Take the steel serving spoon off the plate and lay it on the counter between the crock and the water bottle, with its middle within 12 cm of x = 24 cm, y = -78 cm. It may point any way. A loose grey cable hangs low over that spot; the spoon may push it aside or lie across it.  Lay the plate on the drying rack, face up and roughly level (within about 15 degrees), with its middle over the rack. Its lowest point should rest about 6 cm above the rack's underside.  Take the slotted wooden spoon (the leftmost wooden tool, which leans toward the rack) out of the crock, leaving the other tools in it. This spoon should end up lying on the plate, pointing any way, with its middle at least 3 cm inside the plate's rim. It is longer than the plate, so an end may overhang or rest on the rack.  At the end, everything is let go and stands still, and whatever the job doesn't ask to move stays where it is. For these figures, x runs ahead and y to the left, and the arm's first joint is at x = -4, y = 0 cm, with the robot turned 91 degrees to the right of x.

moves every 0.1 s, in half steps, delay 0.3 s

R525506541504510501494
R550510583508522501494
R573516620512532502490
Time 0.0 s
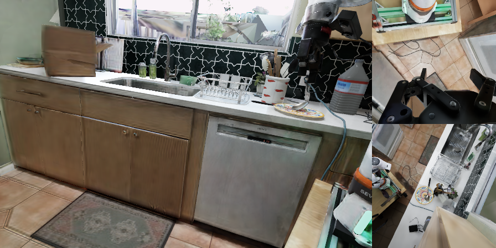C521 R597517409492595470424475441088e674456334

R585518638514536502494
R589516642514536502490
R589514644514534502494
R589512644514534500490
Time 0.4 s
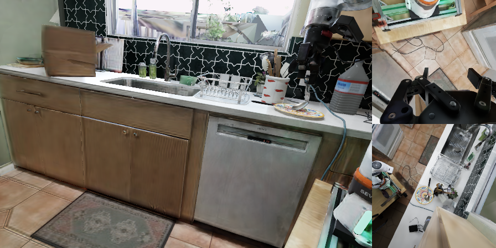C521 R603519420488596475418476448078e672456334

R588512646514534500494
R588514646512534498489
R590514647512532498494
R592514649512532498489
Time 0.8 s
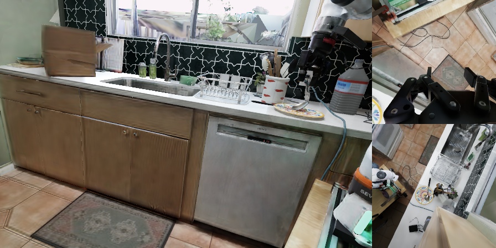C521 R616521440482597485409478464067e668453336

R594516649512534498494
R594516649512534498490
R594516649512534498495
R590514648512534498490
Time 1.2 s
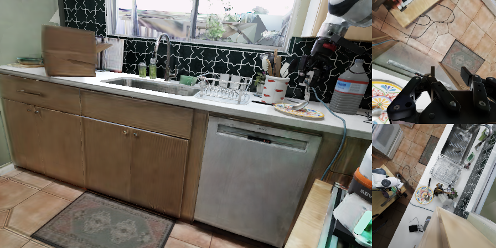C521 R628524460479598496404478480054e663448344

R588514650512534500494
R588516650512534500489
R590518652512534500494
R590520652512532500490
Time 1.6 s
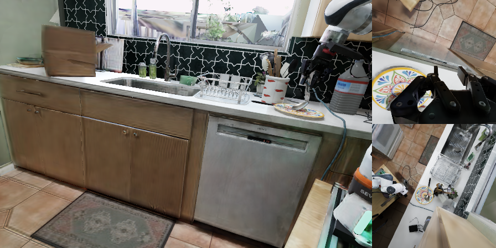C521 R642527481479598508402479497043e658445356

R589522654510530499495
R589524654510528497491
R591526659511526495495
R591530659509524493492
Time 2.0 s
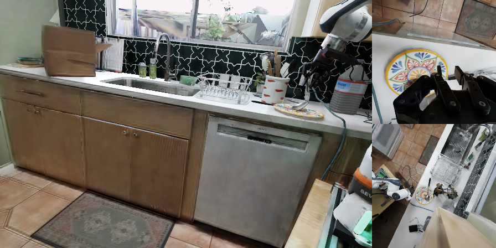C521 R653529499479596517403477512033e651443369

R595534659509522493500
R597540657507518493493
R597544657507516493500
R583542640505512495494
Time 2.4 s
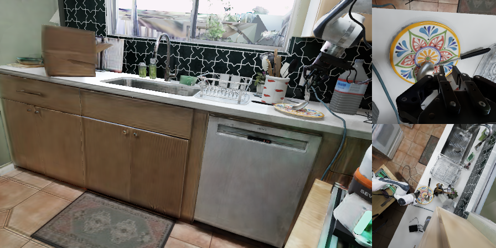C521 R666533521481595526408474528021e640448392

R567538621502510498500
R548528597
R535516577502502500500
R521506555
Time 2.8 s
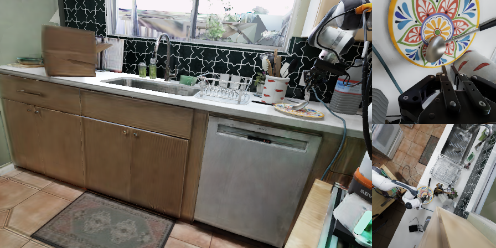C521 R679538539487594532410475536015e636458411

R511498538
R503494525
R498494516
R497494510
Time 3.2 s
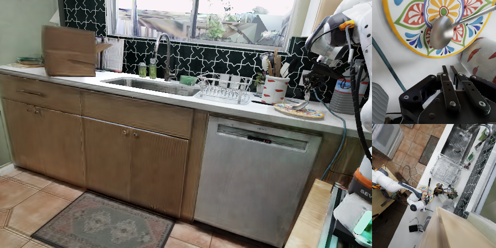C521 R686543551490594534411476539012e637468422

R495496507
R495496507
R495496505499502506500
R499496506
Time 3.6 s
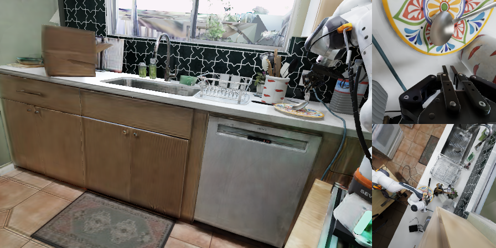C521 R687543553490594534411476539012e638469424

R499498504
hold
hold
hold
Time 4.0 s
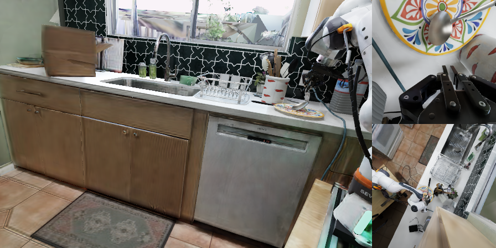C521 R686542553488593534411475539012e639470424

hold
hold
hold
R502522518
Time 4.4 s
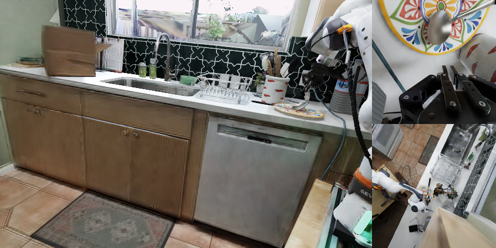C521 R686542554488593534412474539012e639470425

R503546537
R507552543500502500500
R511566554500504498500
R512570562
R511556556
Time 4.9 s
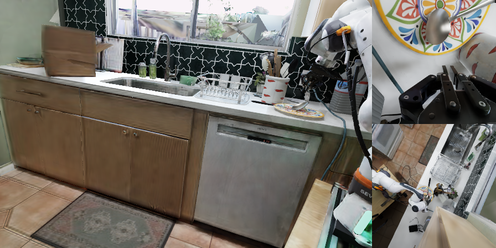C521 R685545555487593534412473540012e640472426

R512560550502504496500
R513562544502504496500
R512564534502504496500
R511564526504502497500
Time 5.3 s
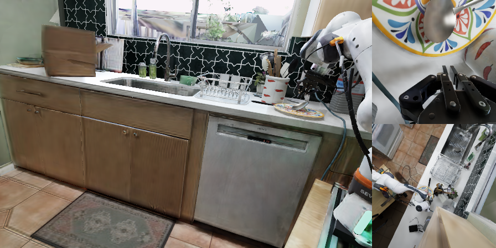C521 R686555562487594532413473541012e642481432

R503546508504502497500
R495524493504500497500
R481506475504500497500
R469496458504498497500
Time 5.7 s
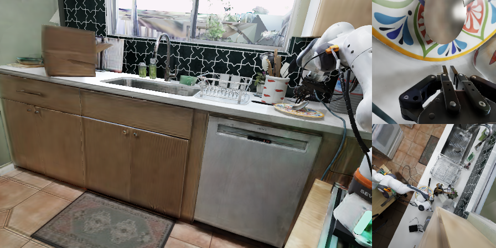C521 R687566565487594532414474543012e643487436

R453492438
R443488422
R443488412
R447490411
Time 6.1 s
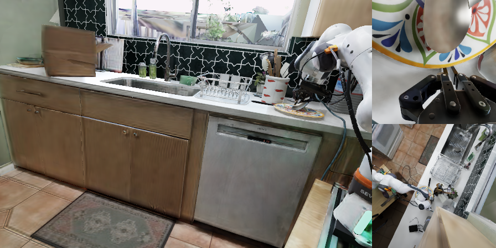C521 R686569564488594533414474544012e642487436

R456494414
R471496430
R478498437501496496500
R483498441501496494500
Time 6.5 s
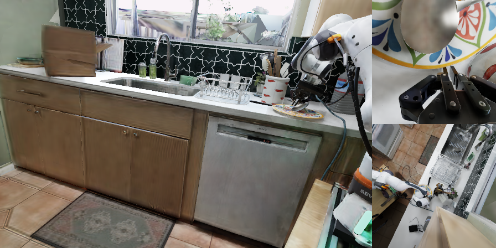C521 R677568558488593534414473544012e636478431

R485498446501494494500
R484496448501494494500
R486496452499494494500
R486496452499494494500
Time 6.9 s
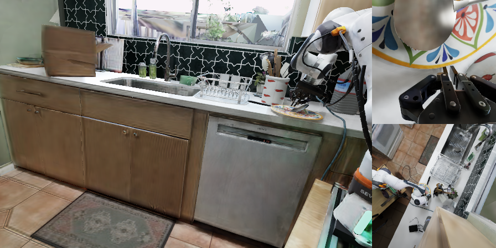C521 R674568553487593534415472544012e633473427

R488496454499494494500
R489496456501494494500
R493496461501494494500
R496496465501494492500
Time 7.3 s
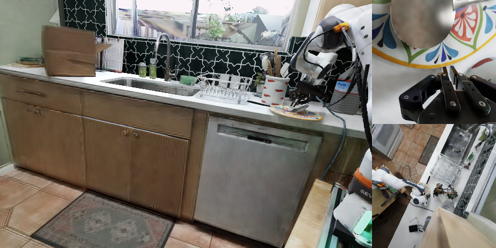C521 R672568550487593534415472544012e632471425

R500496470501494492500
R500498472501494492500
R500498472499494494500
R500498472499494494500
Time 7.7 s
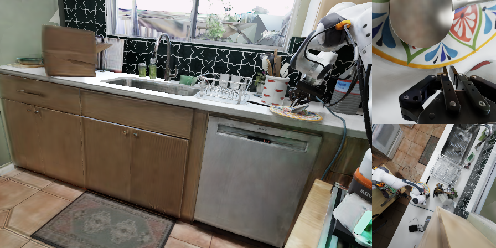C521 R671568548487593534415472544012e631469423

R499498474499496496500
R501500478
R502502484
R503504492
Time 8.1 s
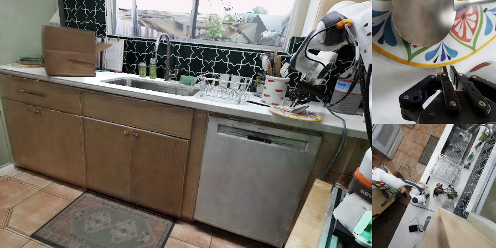C521 R670567547488593534414473543012e631468422

R502504498
R502504502
R501502504
R501502506
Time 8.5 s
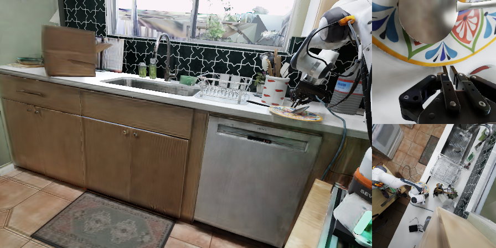C521 R670567544488593534413474542012e631466420

R501502506
R501502506
R501502506
R501502506
R501502506
R501502506
R501502506
R501502506
R501500504
R501500504
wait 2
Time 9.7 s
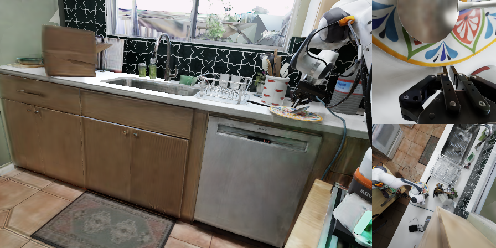C521 R670567544489594534413474542012e631466421

R507486511
R514476520
R510432513
R506394501
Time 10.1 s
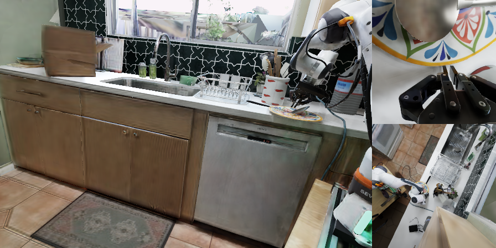C521 R670567545489594534413475542012e631467421

R485384488496514503500
R461386475491526507500
R432416463487544510500
R414444459482558512500
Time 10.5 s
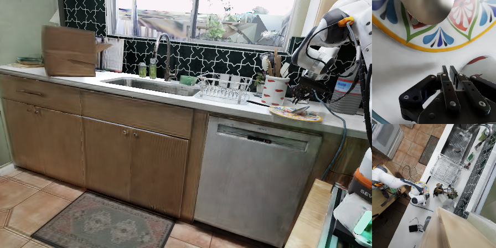C521 R673559548491593535413476543012e631466420

R407472456478568511500
R405488452476574511500
R408494448476578511500
R412492449476582511500
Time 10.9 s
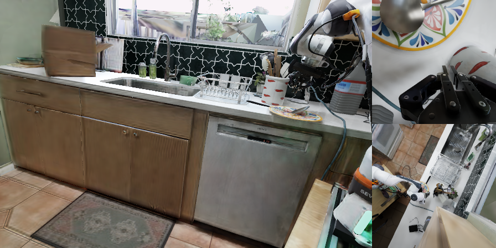C521 R667545547495595532422476558012e629462415

R415490451476582511512
R419488455476582511512
R420488460477582509520
R422488464475582507511
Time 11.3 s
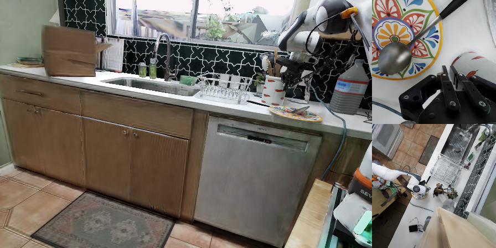C521 R649543541501598521456481588014e621461412

R431490469477574505520
R439490474479564503511
R454492480486550502510
R464494485488540502500
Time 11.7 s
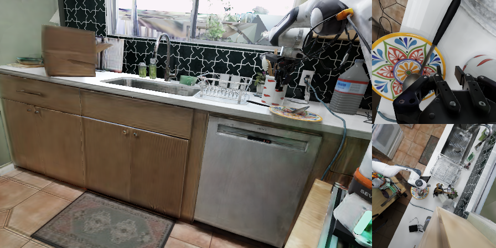C521 R636542535501600510496490599035e616462411

R473496489491528505500
R479496489493518505500
R485496492495512505500
R489496493497508506500
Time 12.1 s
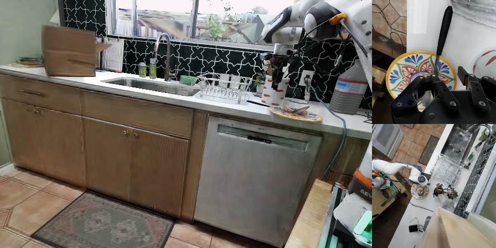C521 R630541533503600503519497598046e613464412

R489498493497504506500
R489498493497504506500
R489498493497504506500
R491498493497502506500
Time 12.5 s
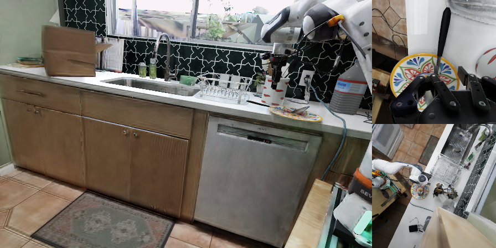C521 R629541533503600501526498597046e612465413

R495498495
R496500498
hold
hold
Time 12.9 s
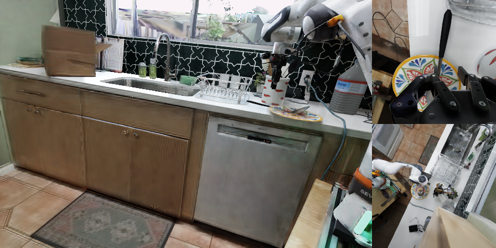C521 R628540532501600500527500596046e612465413

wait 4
R492528503500504500500
R483556504500510500500
R479576505500514498500
R481592508502514498500
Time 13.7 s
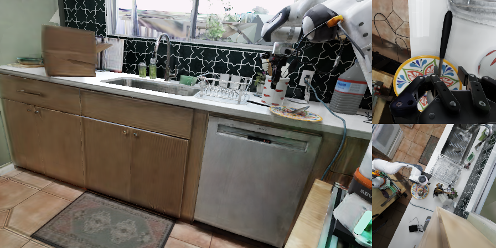C521 R627541532500600500528500596046e612466413

R483594510502514498500
R485584508504512501500
R491562507504510501500
R494548503504508501500
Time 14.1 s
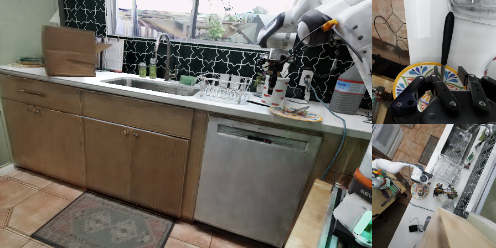C521 R624550532500600498532502595046e609468415

R496540503504506502500
R496536501506504503500
R498534502506502503500
R498530502
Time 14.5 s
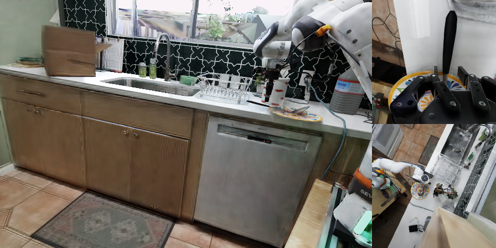C521 R623560533502600498536502593046e607472417

R498528502
R496528501
R498528502
R498526502
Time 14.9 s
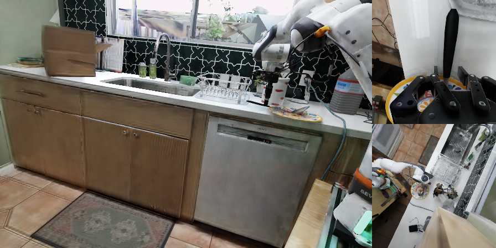C521 R623564533502600498537501593046e606473417

R498520502
R498514502
R498510504
R498508504
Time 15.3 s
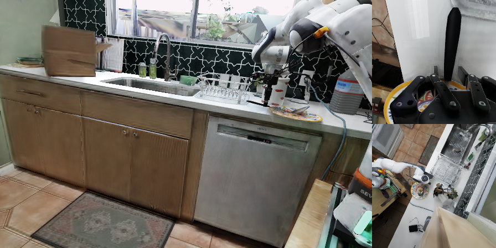C521 R623567533502600498537501593046e606473418

R498506500
hold
R500496498
R499492496
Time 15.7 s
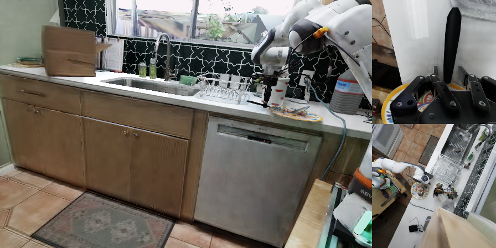C521 R623568533502600500537500593046e605473418

R499492496
R499494496
hold
hold
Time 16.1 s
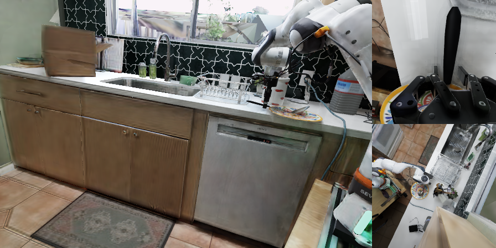C521 R623568534501600500537499593046e606473418

R504504501
R504504501
R504502502
R504502502
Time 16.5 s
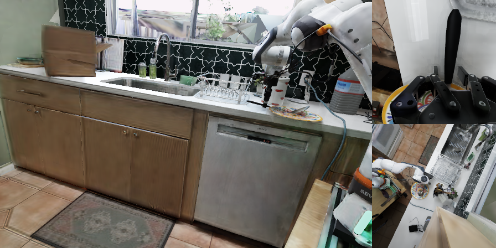C521 R622568533499600500537500593046e607472417

R504502502
R504502502
R504502502
hold
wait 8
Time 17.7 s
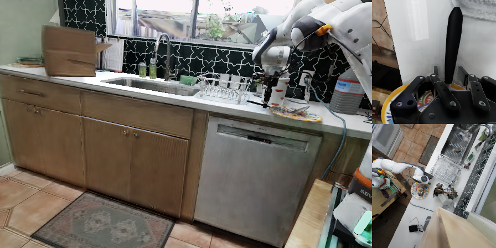C521 R623568533500600500537500593046e606472417

hold
R500498502500502500460
R500498502500502500460
R500498500498502500460
R500500500498502500467
R500500498498502500477
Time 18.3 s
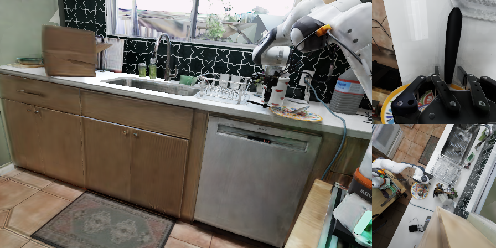C521 R623568533500600500537500593037e606472417

R499500496498502500480
R499500496498502502480
R499500496498502502480
R499500496
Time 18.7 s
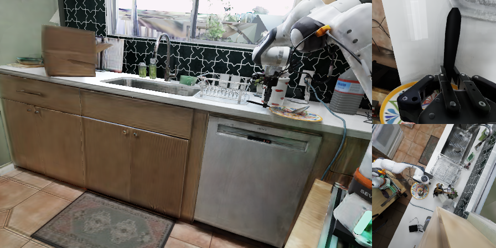C521 R623568534501600501537499593019e606473418

hold
hold
hold
R496466499
R498432500
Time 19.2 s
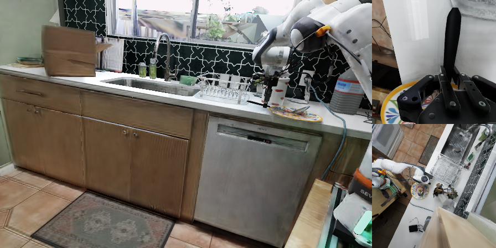C521 R623568533500600500537500593019e607473418

R510412501502490500490
R525402497502482500490
R547420492502464500490
R566442488500450502490
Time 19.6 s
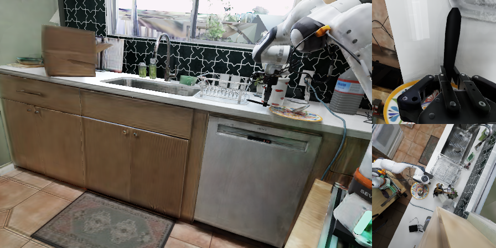C521 R622565534500600499537501593019e607472418

R583466484500438502490
R589480483500430502490
R589488483500426502490
R585490483499424504490
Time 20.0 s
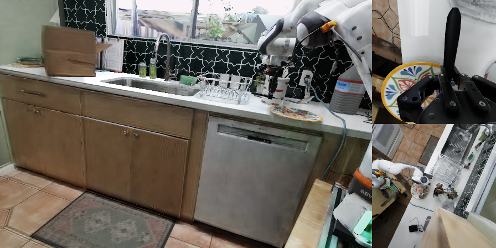C521 R629554534501600500523500597019e611469417

R583490484501422504490
R582488486501422504490
R584490488504422502490
R584490492504422502490
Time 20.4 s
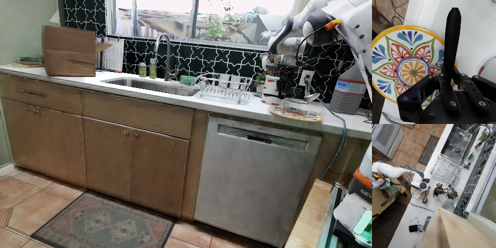C521 R644553533502600498489502599019e617468418

R587492497506422503490
R589492501506422503490
R592492508506422501490
R593492514506422501490
